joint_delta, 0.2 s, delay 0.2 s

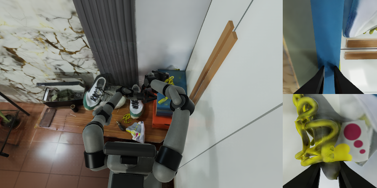R joints -99 14 -106 -73 -38 2 -79, 569 -164 410, 51 -71 -49, 56 70 -44, 25. L joints -32 5 -31 -52 76 64 -45, 475 -110 266, -1 -100 2, -2 2 100, 14. Camera -117 -41 1346, 49 3 -87, 8 -100 1

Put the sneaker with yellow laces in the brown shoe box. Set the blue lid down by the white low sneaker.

R456505503500530470498475 L498514493476547517549486
